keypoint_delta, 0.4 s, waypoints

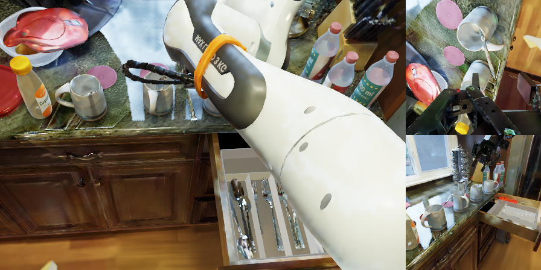R 6 616 561, -40 87 28, 15 37 -92, 51. Camera 1091, 8 84 54, 100 -9 0

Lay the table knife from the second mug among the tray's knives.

R499500509490499489493496498
